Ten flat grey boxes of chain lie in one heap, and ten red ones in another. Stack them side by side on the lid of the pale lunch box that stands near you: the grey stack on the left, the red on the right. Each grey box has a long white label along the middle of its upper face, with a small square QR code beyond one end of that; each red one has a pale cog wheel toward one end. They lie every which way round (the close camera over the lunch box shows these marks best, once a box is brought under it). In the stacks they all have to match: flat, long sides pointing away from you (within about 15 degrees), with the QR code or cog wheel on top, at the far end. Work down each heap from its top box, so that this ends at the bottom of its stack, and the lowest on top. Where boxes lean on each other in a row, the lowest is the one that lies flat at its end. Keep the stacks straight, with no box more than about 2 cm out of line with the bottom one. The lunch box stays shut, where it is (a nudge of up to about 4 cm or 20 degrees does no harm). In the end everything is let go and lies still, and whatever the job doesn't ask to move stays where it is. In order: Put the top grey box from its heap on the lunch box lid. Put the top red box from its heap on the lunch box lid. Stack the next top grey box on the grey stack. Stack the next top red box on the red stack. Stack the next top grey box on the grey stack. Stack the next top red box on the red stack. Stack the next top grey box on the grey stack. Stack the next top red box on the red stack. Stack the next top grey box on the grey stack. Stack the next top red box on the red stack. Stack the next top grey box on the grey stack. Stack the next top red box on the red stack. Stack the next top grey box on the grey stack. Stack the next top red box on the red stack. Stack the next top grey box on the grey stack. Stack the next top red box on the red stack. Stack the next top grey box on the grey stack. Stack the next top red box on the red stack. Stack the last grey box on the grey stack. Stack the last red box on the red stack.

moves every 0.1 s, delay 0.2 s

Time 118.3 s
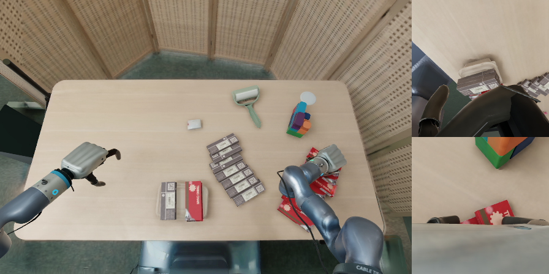C570 R604712310477588542587500548052e575631236 L423673287543588481540500592077e371593202

R501502499
hold
hold
hold
hold
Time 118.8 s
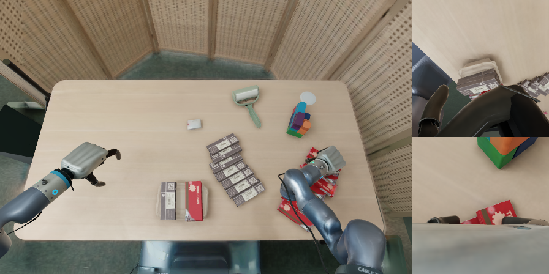C570 R603714310475587543587500549052e577631235 L423673287543588481540500592077e371593202

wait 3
R500494500
R500489500
R503491498499491497500
R505497495497482494500
R508500491496479493506
R508499492497478493506
R508499492497478492500
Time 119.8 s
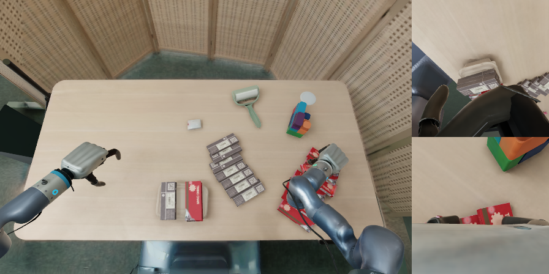C570 R604711309473589537577497564052e584629231 L423673287543588481540500592077e371593202

R507500491497478492500
R507500492496478493507
R508500491496478492507
R508499492497478492507
R507500491496478492506
